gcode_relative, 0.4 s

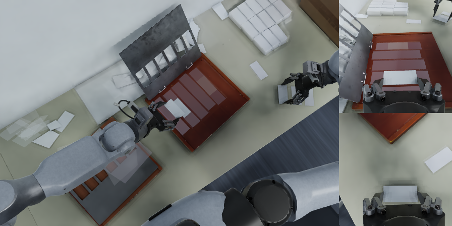R 223 -624 21, 20 29 -94, 83 -56 0, 75. L 387 -217 81, 11 -73 -67, -99 -15 0, 74. Camera 107 -22 1222, 23 -15 -96, -55 -84 0

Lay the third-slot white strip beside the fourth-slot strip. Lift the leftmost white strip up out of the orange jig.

T1 G91 G1 X-2.9 Y-5.3 Z-5.9 A-0.4 B-0.2 C-0.4 S63.3
T2 G91 G1 X0.0 Y0.0 Z0.0 A0.1 B0.1 C0.1 S62.9
